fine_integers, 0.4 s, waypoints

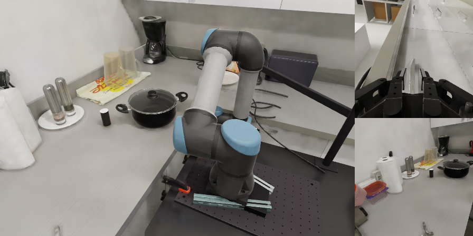R 507 -39 -89, 47 -88 -4, -8 0 -100, 24. Camera -521 -38 675, 74 35 -58, 43 -91 0
50681,-3862,-8861,-5665,19943,-19575,2358

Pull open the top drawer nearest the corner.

54205,-4149,-9025,-5840,19043,-18935,2358
